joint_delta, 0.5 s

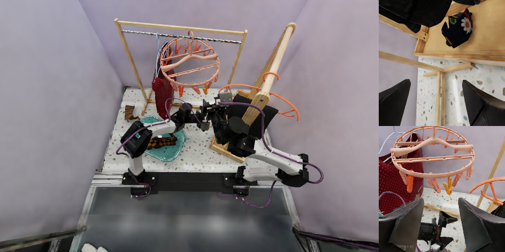R joints 70 63 73 5 59 -14, 239 -84 479, 97 18 13, 18 -98 2, 51. L joints -43 107 67 23 35 61, 344 -118 194, 18 -96 -23, -65 6 -76, 78. Camera -169 8 973, 49 0 -87, 1 -100 1

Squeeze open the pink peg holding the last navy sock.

done
